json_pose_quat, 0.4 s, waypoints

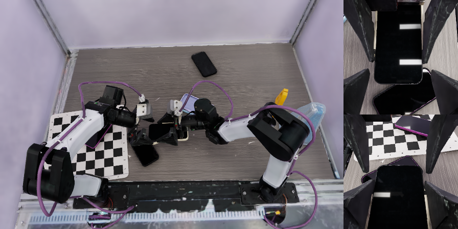R 215 82 113, 0 99 -14, 100 -1 -4, 75. L 213 113 122, -2 -86 -50, -100 0 5, 89. Camera -202 12 948, 50 3 -86, -2 -100 -4
{"right": {"position": [0.215, 0.082, 0.113], "rotation": [0.470, -0.545, -0.523, -0.456], "gripper": 0.075}, "left": {"position": [0.213, 0.113, 0.122], "rotation": [0.366, 0.621, -0.605, 0.338], "gripper": 0.089}}

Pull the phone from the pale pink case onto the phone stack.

{"right": {"position": [0.215, 0.084, 0.120], "rotation": [0.471, -0.534, -0.527, -0.464], "gripper": 0.065}, "left": {"position": [0.216, 0.112, 0.127], "rotation": [0.351, 0.616, -0.616, 0.342], "gripper": 0.090}}
